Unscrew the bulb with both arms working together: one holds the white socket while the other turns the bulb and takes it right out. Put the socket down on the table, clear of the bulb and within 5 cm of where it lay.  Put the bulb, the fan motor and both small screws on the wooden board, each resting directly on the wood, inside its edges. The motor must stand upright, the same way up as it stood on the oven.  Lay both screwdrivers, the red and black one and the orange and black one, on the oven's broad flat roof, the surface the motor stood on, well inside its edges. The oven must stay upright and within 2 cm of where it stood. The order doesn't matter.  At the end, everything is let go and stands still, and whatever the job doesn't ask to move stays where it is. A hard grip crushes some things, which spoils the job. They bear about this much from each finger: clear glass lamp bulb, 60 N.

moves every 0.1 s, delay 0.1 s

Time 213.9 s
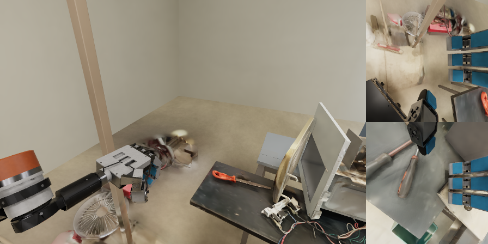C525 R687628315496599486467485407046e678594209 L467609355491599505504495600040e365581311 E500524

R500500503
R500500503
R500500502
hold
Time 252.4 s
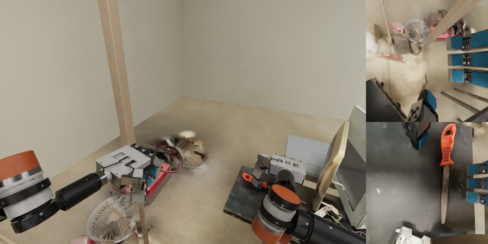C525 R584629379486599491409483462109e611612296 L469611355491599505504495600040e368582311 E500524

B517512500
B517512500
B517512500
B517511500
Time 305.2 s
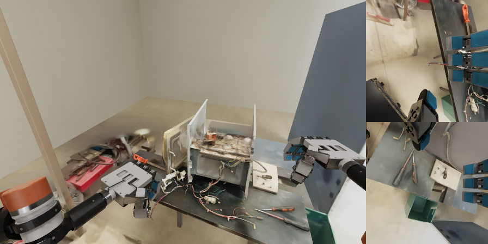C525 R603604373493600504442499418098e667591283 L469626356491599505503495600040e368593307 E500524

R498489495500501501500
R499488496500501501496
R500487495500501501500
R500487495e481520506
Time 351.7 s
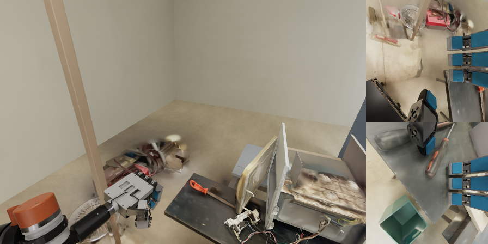C525 R676662316497600501483500401044e678601214 L470638356491599505503495600041e368601303 E500524

R499506500500500500487
R498504501500500500487
R497504500499500500492
R497503501500500500493
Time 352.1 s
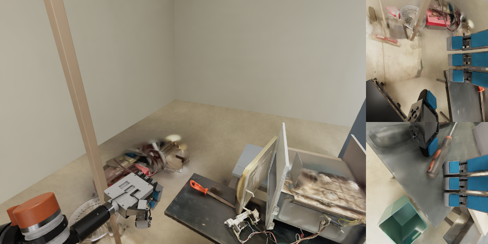C525 R675664316497600501483500401027e678603214 L470638356491599505503495600041e368601303 E500524

R498502500
hold
R500500500500500500489
R501500500500500500489
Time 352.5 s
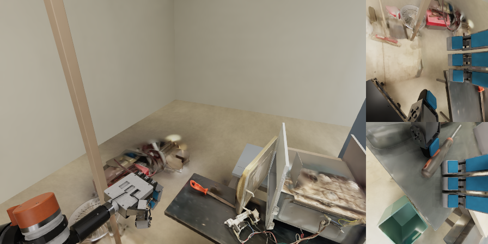C525 R674665316497600501483500401015e677603214 L470638356491599505503495600041e368601303 E500524

R501499500
hold
hold
hold
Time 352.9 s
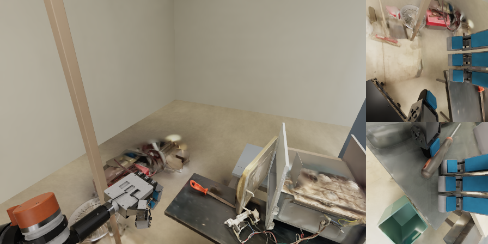C525 R674665316497600501483500401008e677603214 L470638356491599505503495600041e368601303 E500524

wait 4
R500495500
R500490500
R500487500
R500486500
R500486500
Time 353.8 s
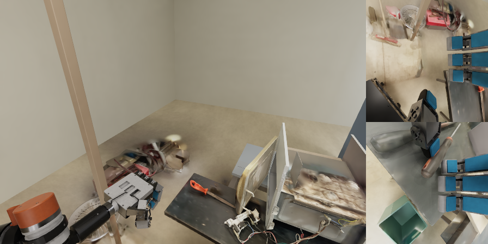C525 R674661316497600501483500401008e678601213 L470638356491599505503495600041e368601303 E500524

R500490500
R500496500
hold
hold
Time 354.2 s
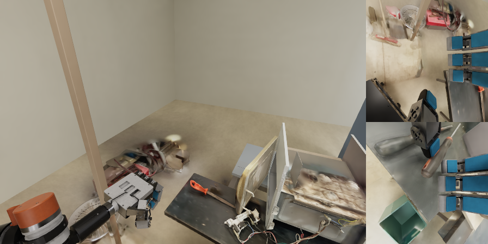C525 R674658316497600501483500401008e679598212 L470638356491599505503495600041e368601303 E500524

hold
R500494497500501500500
R499489495500503500500
R499488494500504500500
R499487493501503500500
R499487493501503500500
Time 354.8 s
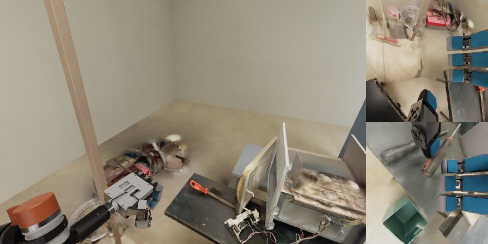C525 R674653315497600501479501402008e679596207 L470638356491599505503495600041e368601303 E500524

R499488493500504500500
R499488493500504500500
R499488494500503500500
R499488494501503500500
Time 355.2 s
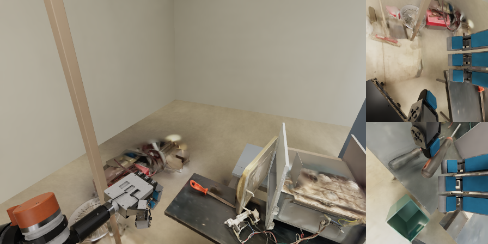C525 R674648312497600502474501404008e677593201 L470638356491599505503495600041e368601303 E500524

R499488494501504500500
R499488493500504500500
R499487493500503499500
R499487494501503499500
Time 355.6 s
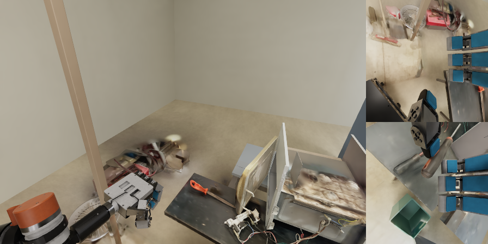C525 R673643309498600503469502405008e674591195 L470638356491599505503495600041e368601303 E500525

R499488494501504500500
R499488493500504500500
R499488494500503500500
R500488494501503500500
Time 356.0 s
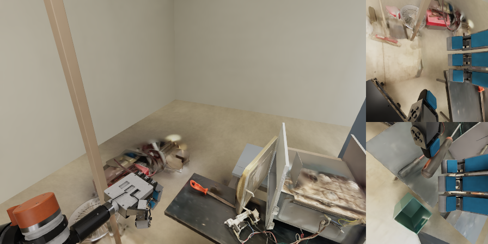C525 R673637307499600504464503407008e671589189 L470638356491599505503495600041e368601303 E500525

R499487494501504500500
R499487494500504500500
R499487494501503500500
R499488494501503500500
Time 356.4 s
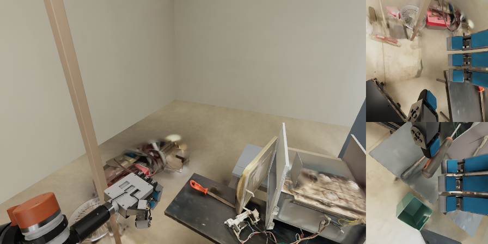C525 R673632305499600505459504409008e668588185 L470638356491599505503495600041e368601303 E500525

R499488494500504500500
R499487494500504500500e488503490
R500488494501503499500e489505491
R500488496501503499500
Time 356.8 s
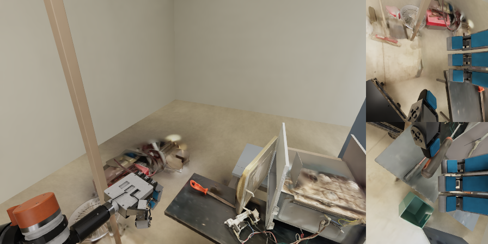C525 R672626302500600506454505411008e664587181 L470638356491599505503495600041e368601303 E500525

R498487497501503500500
R499486497
R499486497501502500500
R499487497e493502495
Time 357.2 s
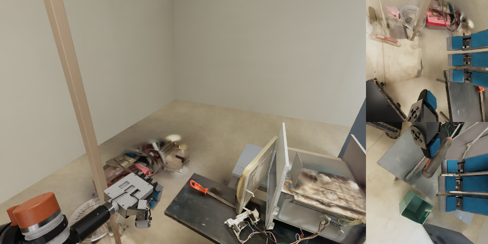C525 R671621301500600507451506413008e661587178 L470638356491599505503495600041e368602303 E500525

R498487497501502500500
R500486497501503499500
R500491498
R501491501
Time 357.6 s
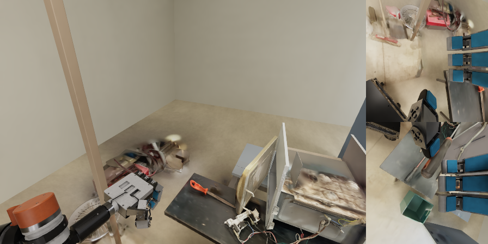C525 R671616299500600508448507415008e658590176 L470638356491599505503495600041e368602303 E500525

R498488502501501499500
R499486502e497513503
R500485502
R499486502502500499500
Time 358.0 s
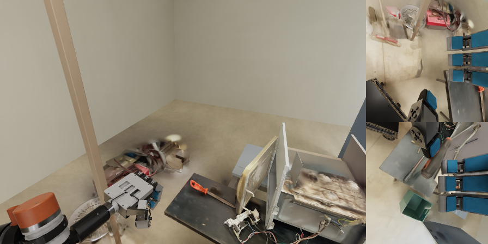C525 R670611300501600509447508415008e657594177 L470638356491599505503495600041e368601303 E500525

R499486501
R499487501
R499488504501500498500e504509507
R499487506502499498500e506507508
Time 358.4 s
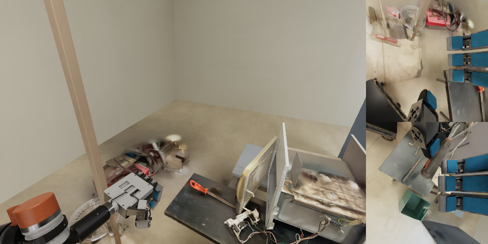C525 R669605300501599510448509415008e658597179 L470638356491599505503495600041e368602303 E500525

R498486506
R497487505501499500500
R498487505502498499500
R498487506
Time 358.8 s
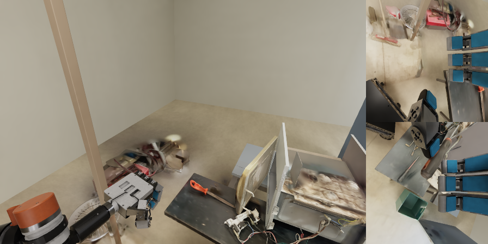C525 R668600303502599512449512415008e661598182 L470638356491599505503495600041e368602303 E500525

R497487506501499499500
R498492503
R499492505501498499500
R498490507501497500500
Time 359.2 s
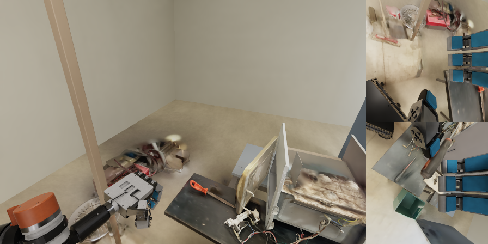C525 R667595305503599514451513414008e664597185 L470638356491599505503495600041e368602303 E500525

R497489508501497500500
R497489508501497499500
R497489508501497499500
R497489509501498500500
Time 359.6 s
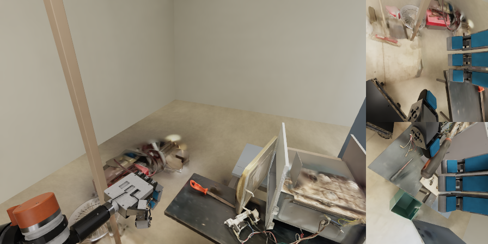C525 R666591308503599515455515412008e669595188 L470638356491599505503495600041e368601303 E500525

R497489509501498500500
R497489507501497499500
R497489507502497499500
R497489508502497500500e509501513
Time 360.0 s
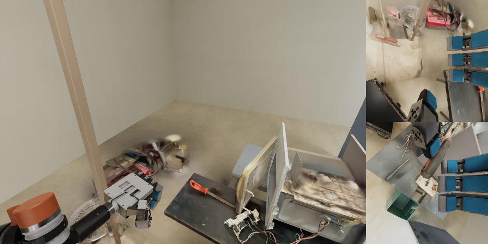C525 R664586312502598517458517411008e673593192 L470638356491599505503495600041e368602303 E500525

R497489509501497500500
R497489509501497499500
R497489508501497499500
R497489508501497499500
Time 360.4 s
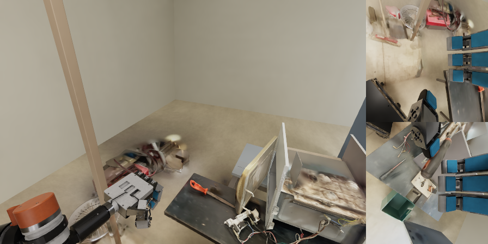C525 R663582315502598519462518409008e677591197 L470638356491599505503495600041e368602303 E500524

R497489509501497500500
R497489508501498500500e508500514
R496490508501498499500e508499515
R497489510501497498500
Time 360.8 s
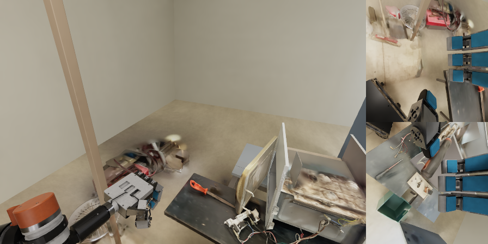C525 R662577319501598520466519408008e681590202 L470638356491599505503495600041e368602303 E500524

R496490510500497499500
R496490509500497500500
R496490509500497500500
R496490509500497499500
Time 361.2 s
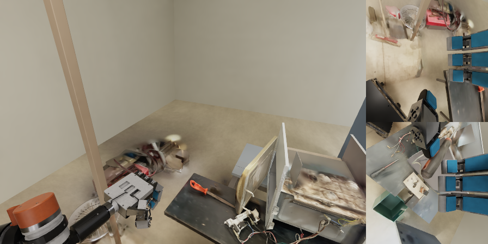C525 R660573323501598521470520407008e684586207 L470638356491599505503495600041e368602303 E500524

R496490509501497499500
R497494506
R496496507499498499500
R495495510498497499500
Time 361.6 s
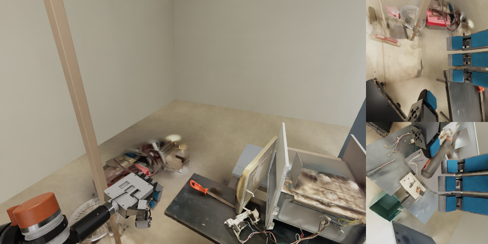C525 R658570326501598521474521406008e686582211 L470638356491599505503495600041e368602303 E500524

R494493510498497499500
R494493510498497499500
R494494511498497499500
R494494511498497499500
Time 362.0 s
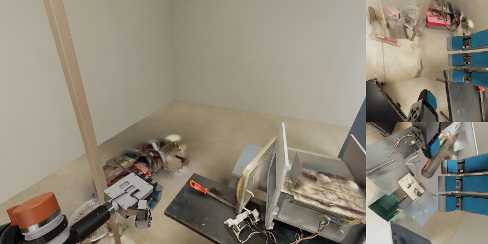C525 R656567331502598518479518404008e688575215 L470638356491599505503495600041e368602303 E500524

R496496506
R496498506498498499500
R494498510497497498500
R493498511496497498500
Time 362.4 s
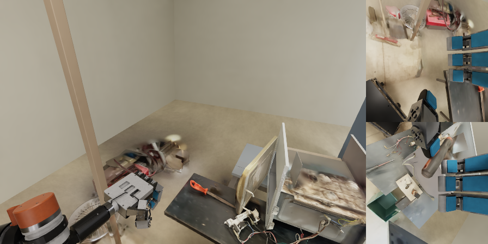C525 R654566334503599516483516403008e688564218 L470638356491599505503495600041e368602303 E500524

R491500511494497499500
R490502511494497500500
R492501510495497500500
R492501510495498499500
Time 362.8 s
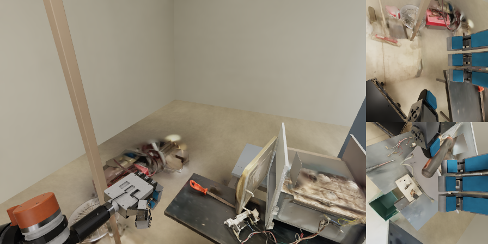C525 R651565339504599510488510401008e686543221 L470638356491599505503495600041e368602303 E500524

R492502510495498498500
R491503510495497498500
R492503511495497498500
R492502511495497498500
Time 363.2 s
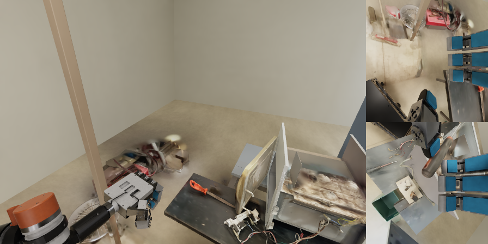C525 R647566344506600503492503400008e683532229 L470638356491599505503495600041e368602303 E500524

R492502511495497498500
R495502507497499499500
R495502507496499499500
R492502509495497498500
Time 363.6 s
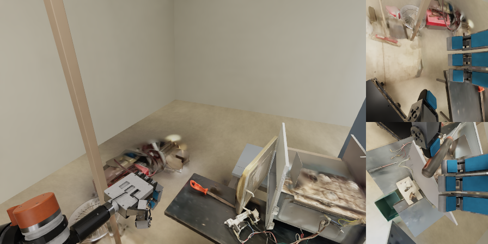C525 R644566347507600497495497400008e680525236 L470638356491599505503495600041e368602303 E500524

R492504511495497497500
R492504511495498498500
R491503511495498498500
R491503511494497498500
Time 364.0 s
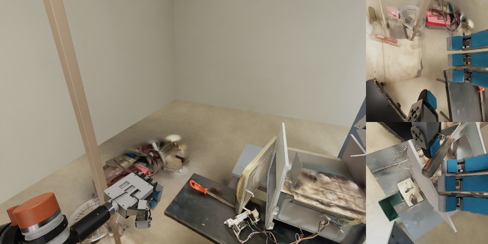C525 R641568352510599489498489401008e675519245 L470638356491599505503495600041e368602303 E500524

R495503506496498499500
R496505506497499499500
R494506509496498499500
R493507510496497498500
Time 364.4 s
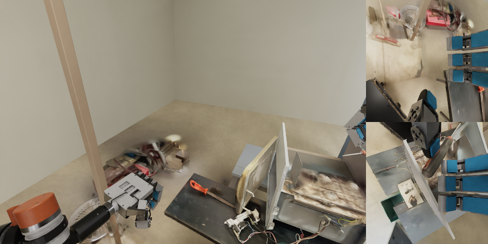C525 R638569355512598483501483401008e671515253 L470638356491599505503495600041e368602303 E500524

R493507510496498498500
R493507510495498498500
R494506507496498498500
R495509506497498499500
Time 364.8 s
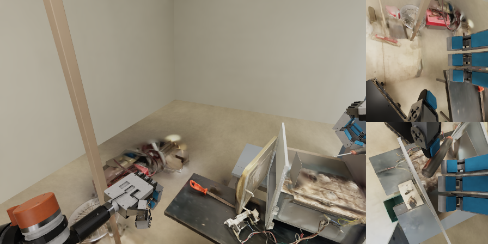C525 R635572360515596477504477403008e666514262 L470638356491599505503495600041e368602303 E500524

R496511506
R496512506498499499500
R496512506497499499500e490500515
R496512506497499499500e490500515
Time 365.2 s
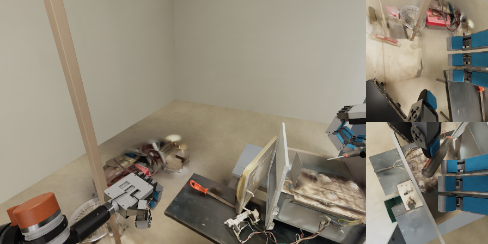C525 R633576362517595474505473404008e664514267 L470638356491599505503495600041e368602303 E500524

R497511505497499499500
R498512504
R499514503
R499514502
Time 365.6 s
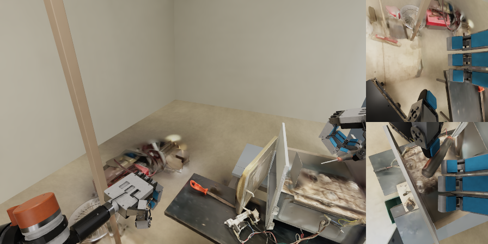C525 R632581364518594472506470405008e662515272 L470638356491599505503495600041e368602303 E500524

R500514501
R500514501
R499514502
R499513502
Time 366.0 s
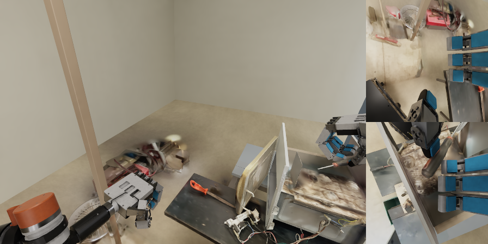C525 R632587365518594472506470405008e663517273 L470638356491599505503495600041e368602303 E500524

R500511501499499500500
R500510501
R500510501
R500510500
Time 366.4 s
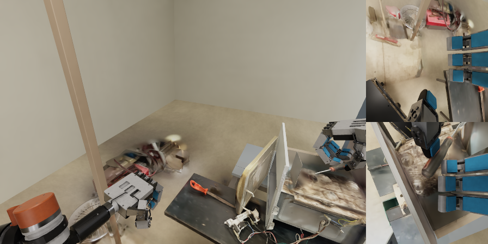C525 R632592366518594471507470405008e663519276 L470638356491599505503495600041e368602303 E500524

R500509501
R500508501
R500507500
R500506500
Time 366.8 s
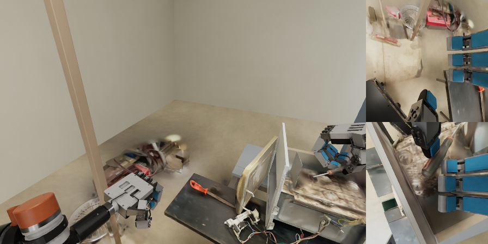C525 R632596366518594471507470405008e664521277 L470638356491599505503495600041e368602303 E500524

R500505501
R500505501
R500505500
R500504500
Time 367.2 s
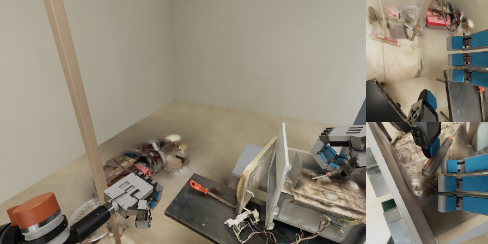C525 R632598366518594471507470405008e665522277 L470638356491599505503495600041e368602303 E500524

R500503500
R500503500
R500503500
R500503501
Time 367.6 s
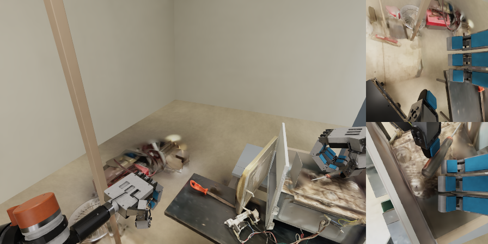C525 R632600366518594471507470405008e665523278 L470638356491599505503495600041e368602303 E500524

R500503501
R500502500
R500502500
R500502500
